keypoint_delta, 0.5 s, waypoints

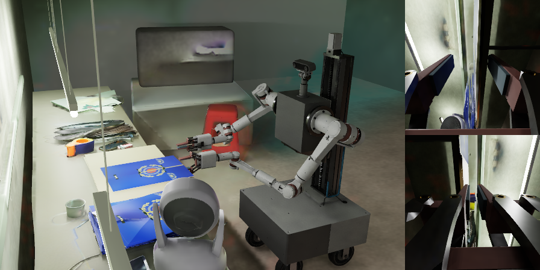R -129 879 2225, -91 1 -42, -1 -100 1, 11. L -110 892 2008, -91 -1 -42, -1 100 -1, 51. Base. Camera 913, 0 34 94, 100 0 0

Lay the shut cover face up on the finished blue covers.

R500500500500495500500504500 L500509500500450500499552499 B500500500
